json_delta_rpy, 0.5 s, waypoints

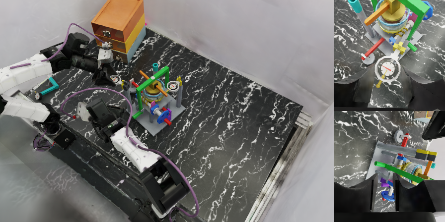R 170 57 187, 47 60 -65, 69 21 70, 30. L 275 165 209, 51 -71 -49, -81 -58 0, 48. Camera -167 -423 1105, 42 31 -85, 60 -80 1

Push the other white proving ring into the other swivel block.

{"right": {"position": {"x": 0.0, "y": -0.1, "z": -0.1}, "grip": 0.34}, "left": {"position": {"x": 1.6, "y": -9.3, "z": -1.1}, "rotation": {"roll": -0.3, "pitch": 0.5, "yaw": 0.1}, "grip": 0.04}}
